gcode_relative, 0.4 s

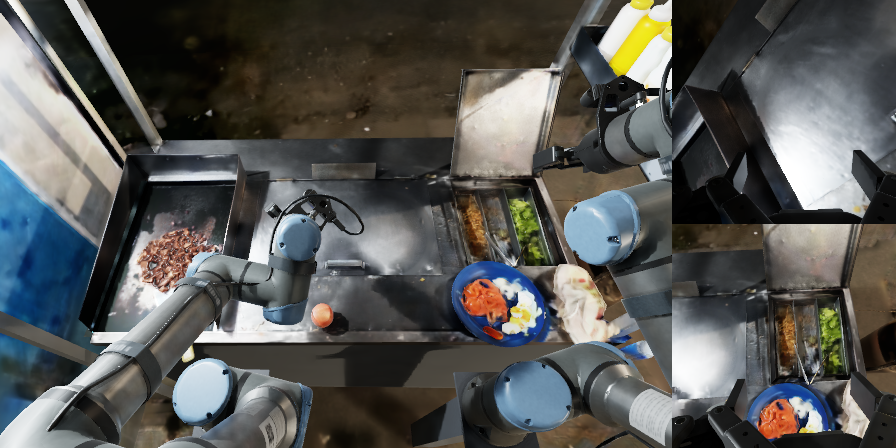R 368 -372 649, 49 1 -87, 1 -100 0, 88. L 382 178 418, 58 20 -79, -50 -68 -54, 88. Camera -114 38 1181, 55 3 -83, 2 -100 -2

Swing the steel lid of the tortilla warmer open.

T2 G91 G1 X-36.6 Y-27.5 Z-18.8 A4.1 B-3.9 C-5.3 S87.6
